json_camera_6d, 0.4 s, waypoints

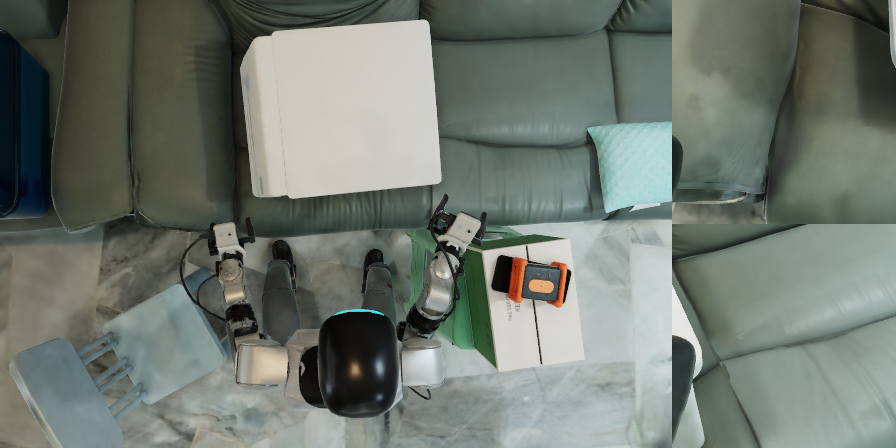R 276 -35 1098, 40 -79 46, 90 43 -5, 78. L -262 -1 1270, -16 -74 65, 99 -16 6, 78. Camera 1900, 0 4 -100
{"right": {"position": [0.276, -0.035, 1.098], "rotation": [0.154, -0.433, -0.888, 0.903, 0.427, -0.052], "gripper": 0.078}, "left": {"position": [-0.262, -0.001, 1.270], "rotation": [-0.055, -0.655, -0.753, 0.985, -0.158, 0.065], "gripper": 0.078}}

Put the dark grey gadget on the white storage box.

{"right": {"position": [0.375, -0.016, 1.027], "rotation": [0.223, -0.246, -0.943, 0.599, 0.798, -0.066], "gripper": 0.078}, "left": {"position": [-0.262, -0.001, 1.270], "rotation": [-0.055, -0.655, -0.753, 0.985, -0.158, 0.065], "gripper": 0.078}}
